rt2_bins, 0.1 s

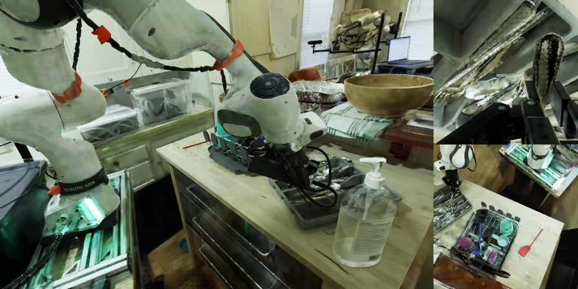R 588 -258 116, 44 23 -87, -47 88 -1, 15. Camera 203 -671 490, 30 85 -43, 92 -38 -10

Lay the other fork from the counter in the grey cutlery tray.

0 134 127 128 128 128 114 255
